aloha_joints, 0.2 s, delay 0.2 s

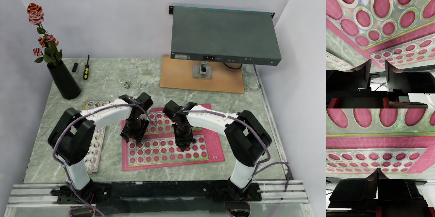R joints 43 102 64 -52 0 38, 187 -101 28, 1 -1 -100, 8 -100 1, 0. L joints -38 104 69 -54 0 -18, 218 118 35, 1 -1 -100, -35 -94 1, 43. Camera -170 6 949, 52 -2 -85, -2 -100 1
[-0.669, 1.810, 1.196, -0.948, 0.001, -0.310, 0.50, 0.757, 1.776, 1.110, -0.908, 0.003, 0.672, 0.00]

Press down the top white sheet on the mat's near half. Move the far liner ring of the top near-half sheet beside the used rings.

[-0.666, 1.856, 1.155, -0.892, 0.003, -0.306, 0.51, 0.756, 1.788, 1.060, -0.867, -0.001, 0.670, 0.00]
